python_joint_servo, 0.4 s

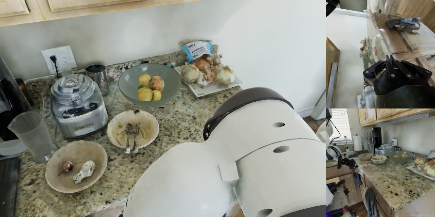R joints 72 44 -3 -111 -50 98 70, 326 316 11, 54 -76 -36, -21 29 -93, 9. Camera 19 450 741, 65 -31 -69, -43 -90 0
arm.servo_j([1.263, 0.775, -0.048, -1.943, -0.865, 1.706, 1.225])
arm.gripper.move(0.009)

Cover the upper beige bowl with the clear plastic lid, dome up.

arm.servo_j([1.279, 0.611, -0.031, -2.015, -0.865, 1.577, 1.168])
arm.gripper.move(0.000)
